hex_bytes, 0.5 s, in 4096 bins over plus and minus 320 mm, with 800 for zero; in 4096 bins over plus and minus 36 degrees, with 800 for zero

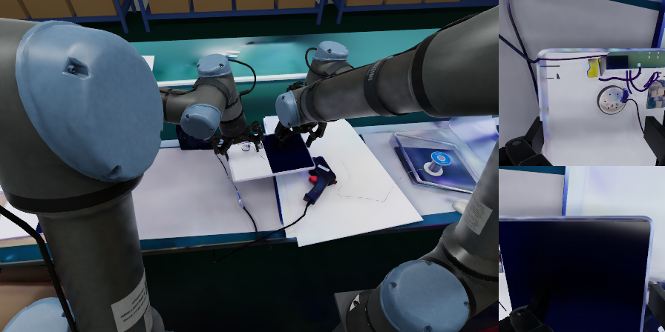R 138 644 641, -19 98 -5, 96 20 22, 88. L -21 645 606, 19 98 4, 96 -20 22, 88. Camera 727, 0 75 66, 100 0 0

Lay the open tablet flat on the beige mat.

7BD75B82B8097FA8290007CB7577E38017EB82F000
